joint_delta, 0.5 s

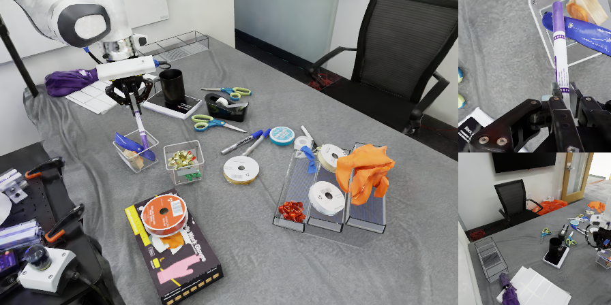R joints 11 4 -3 -146 -5 150 -60, 445 64 135, -1 -5 -100, -95 31 0, 13. Camera 234 -709 631, 42 61 -67, 80 -60 -4

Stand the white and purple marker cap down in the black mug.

R511434518565585389418487
